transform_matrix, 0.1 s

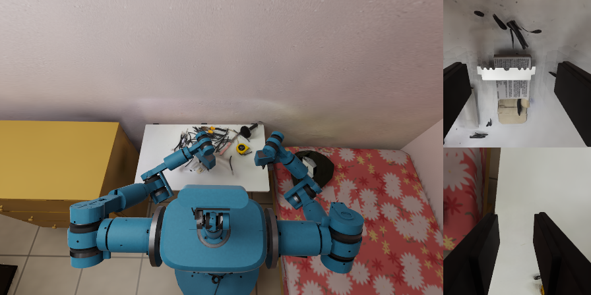R 426 -257 94, 0 0 -100, -19 98 0, 24. L 460 76 29, -1 0 -100, -71 -71 1, 59. Camera -123 -19 1274, 49 0 -87, 2 -100 1
right matrix: -0.982 -0.190 -0.004 0.426 -0.190 0.982 -0.001 -0.257 0.004 -0.001 -1.000 0.094; gripper: 0.024
left matrix: 0.708 -0.706 -0.010 0.460 -0.706 -0.708 0.000 0.076 -0.007 0.007 -1.000 0.029; gripper: 0.059

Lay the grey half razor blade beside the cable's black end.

right matrix: -0.982 -0.191 -0.005 0.427 -0.191 0.982 -0.004 -0.259 0.006 -0.003 -1.000 0.094; gripper: 0.023
left matrix: 0.696 -0.717 -0.010 0.463 -0.718 -0.697 0.000 0.077 -0.007 0.007 -1.000 0.025; gripper: 0.057
